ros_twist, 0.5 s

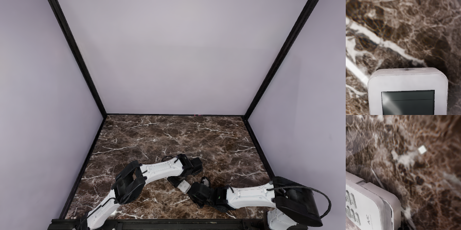R 160 -52 12, 39 45 -80, -52 -61 -59, 0. L 236 22 15, 18 17 -97, 76 -65 3, 55. Camera -88 60 874, 69 -2 -72, -1 -100 3

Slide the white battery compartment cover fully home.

right_twist: {linear: {x: 0.000, y: -0.001, z: 0.000}, angular: {x: 0.00, y: 0.00, z: 0.00}}
right_gripper: {position: 0.000}
left_twist: {linear: {x: 0.002, y: 0.000, z: 0.000}, angular: {x: 0.00, y: 0.00, z: 0.01}}
left_gripper: {position: 0.054}
